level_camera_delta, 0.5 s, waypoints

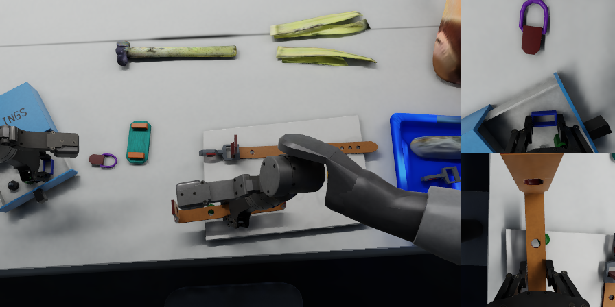R -7 781 112, -38 92 -6, -14 1 99, 26. L -403 824 213, 8 100 1, 10 0 -99, 33. Camera 850, 0 96 28, 100 0 0

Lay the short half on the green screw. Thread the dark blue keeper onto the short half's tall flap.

R498504513500500500488 L500500499500500500488
